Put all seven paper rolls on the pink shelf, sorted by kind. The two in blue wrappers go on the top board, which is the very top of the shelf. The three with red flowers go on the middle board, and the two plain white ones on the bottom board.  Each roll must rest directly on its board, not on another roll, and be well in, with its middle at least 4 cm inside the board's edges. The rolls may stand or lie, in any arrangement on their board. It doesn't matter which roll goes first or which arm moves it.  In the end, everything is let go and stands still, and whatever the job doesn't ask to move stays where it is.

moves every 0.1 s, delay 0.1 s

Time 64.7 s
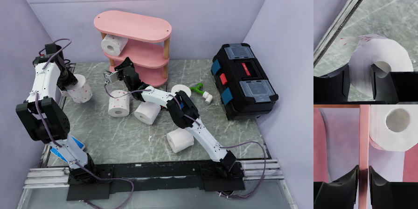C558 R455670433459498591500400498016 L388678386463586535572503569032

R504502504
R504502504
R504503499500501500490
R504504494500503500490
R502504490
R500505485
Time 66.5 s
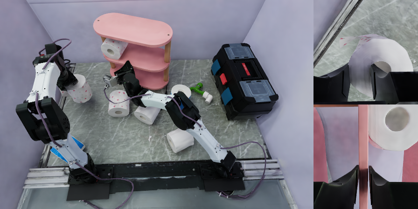C558 R456669426462493592501400493016 L388678386463586535572503569032

R479504454495500499490
R478504454495499499490
R476503456495497499490
R475501458496495499490
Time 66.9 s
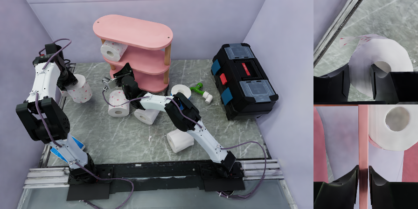C558 R456669422465494593501400493016 L388678386463586535572503569032

R475502461496495499490
R475501463496495499490
R476501464496495499490
R476501464496495499490
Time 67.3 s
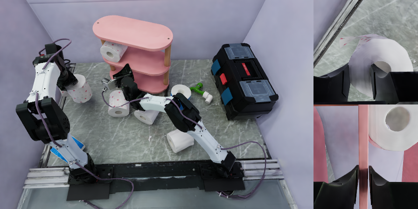C558 R456669420465494593501400494016 L388678386463586535572503569032

R475501464496495499490
R475501464496494499490
R476502466496495499490
R478502473497495499490
R481501482499494499490
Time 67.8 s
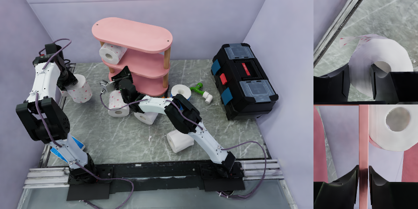C558 R454669415466496594501400496016 L388678386463586535572503569032

R487501491499494499490
R493501500500495499490
R498501504500496499490
R498501505500497499490
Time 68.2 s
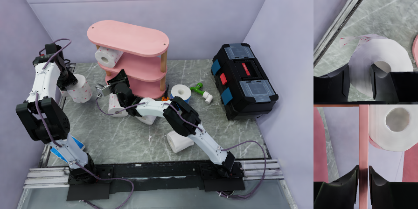C558 R451669410464497593501400497016 L388678386463586535572503569032

R498501505500497499490
R498501505500497499490
R498501505500497499490
R498501505500497499490
R499501504
R500501504
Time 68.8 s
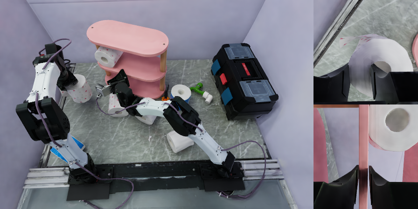C558 R450669410462497593501400497016 L388678386463586535572503569032

R501501503
R502501503
R503501503
R503501502
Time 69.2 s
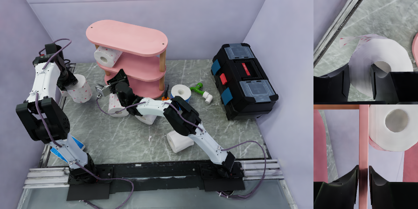C558 R449669410460497592501400497016 L388678386463586535572503569032

R504501502
R504501502
R504501502
R503501502
R503501501
R502501501
R502501501
R502501501
R502501501
R502501501
R502501501
R502501501
R502501501
R502501501
R501501499
R499501496
R499501495
R498501494
R498501494
R499501495
R499501495500502500540
R499501494500502500540
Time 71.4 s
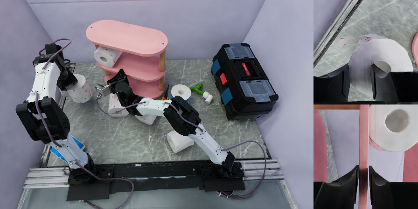C558 R449670410460498591500400498018 L388678386463586535572503569032

R499500495500502500535
R503494499502503504500
R508491506503504505500
R511490508503504506500
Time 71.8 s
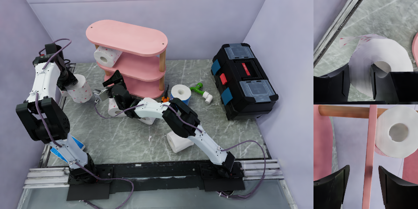C558 R445672406456502590495400500055 L388678386463586535572503569032

R511490509503504505500
R509492499502505504500 L500496509506508502490
R507496489501506502500 L500492518512517503490
R500499477500504500500 L501485520518525506490
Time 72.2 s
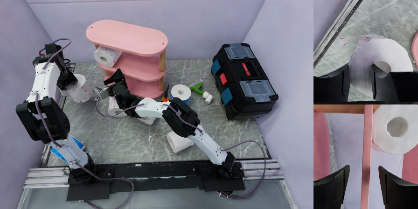C558 R447671407460499592498400498055 L388678387463585538574502568032

R494502469499501498500 L503478517521529507490
R491498463498499498500 L502469511525531510490
R492489460497498499500 L501463509528531512490
R501481460495499500500 L505462504529531515490
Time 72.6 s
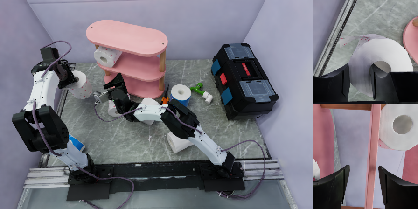C558 R447675402463501593495400499055 L390673390470574560588497548032

R510475461492500501500 L509461502529532517490
R525475461487500503500 L515462498529532519490
R538482462482499503500 L519461495529532520490
R553488461478500503500 L524462491530531521490
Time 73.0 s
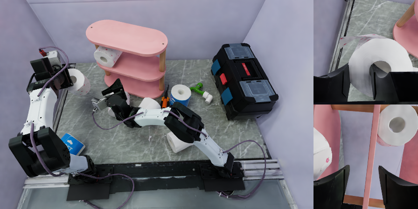C558 R450673391463508592493400506055 L393664388479553582597502523032

R562491460477501504500 L529462488530530522490
R565493457476501506500 L535464485531530523490
R567497455475500507500 L540465482531529523490
R568502454475500509500 L544467480532528524490
